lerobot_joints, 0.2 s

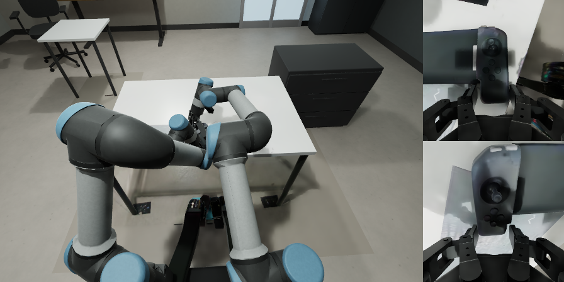R joints -172 -29 43 -92 -68 76, 758 90 33, -25 34 -90, -93 -36 12, 44. L joints -208 -60 114 -164 -99 40, 594 34 34, 23 -31 -92, -93 -36 -11, 45. Camera -115 9 894, 66 -3 -75, -5 -100 -1
{"right_j1.pos": -171.9, "right_j2.pos": -28.7, "right_j3.pos": 43.4, "right_j4.pos": -92.1, "right_j5.pos": -68.0, "right_j6.pos": 76.2, "right_grip.pos": 51, "left_j1.pos": -208.5, "left_j2.pos": -60.3, "left_j3.pos": 113.6, "left_j4.pos": -164.1, "left_j5.pos": -99.1, "left_j6.pos": 40.1, "left_grip.pos": 53}

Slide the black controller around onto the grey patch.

{"right_j1.pos": -171.9, "right_j2.pos": -29.5, "right_j3.pos": 43.0, "right_j4.pos": -91.3, "right_j5.pos": -68.1, "right_j6.pos": 76.2, "right_grip.pos": 5, "left_j1.pos": -208.4, "left_j2.pos": -61.5, "left_j3.pos": 113.4, "left_j4.pos": -163.3, "left_j5.pos": -99.1, "left_j6.pos": 40.2, "left_grip.pos": 6}
